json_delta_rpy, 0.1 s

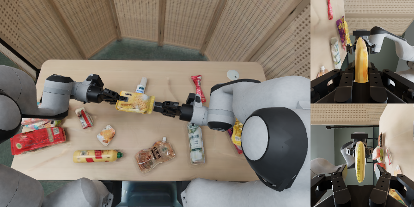R 372 -52 197, 22 98 0, -1 0 -100, 56. L 406 94 205, -21 -98 -2, 0 -2 100, 18. Camera 107 -33 903, 37 -2 -93, -2 -100 1

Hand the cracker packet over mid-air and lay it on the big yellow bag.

{"right": {"position": {"x": 0.3, "y": 1.4, "z": 0.2}}, "left": {"grip": 0.00}}
